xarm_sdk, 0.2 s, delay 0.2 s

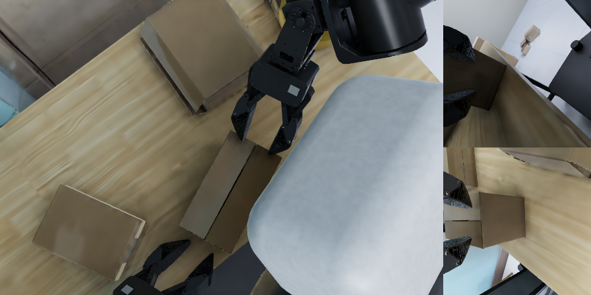R 229 -56 142, -28 53 -80, -93 -36 8, 42. L 160 126 61, 8 -83 -55, 86 33 -38, 44. Camera 143 89 1048, 13 -11 -99, -64 -77 0
right.set_servo_cartesian([228.7, -56.3, 142.2, 174.1, 36.6, -72.2])
right.set_gripper_position(389)
left.set_servo_cartesian([160.3, 125.5, 60.9, -145.4, 47.8, 138.3])
left.set_gripper_position(403)

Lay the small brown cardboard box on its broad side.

right.set_servo_cartesian([237.7, -77.4, 107.2, 164.1, 33.1, -77.7])
right.set_gripper_position(385)
left.set_servo_cartesian([157.4, 124.9, 57.3, -145.4, 47.8, 138.2])
left.set_gripper_position(387)
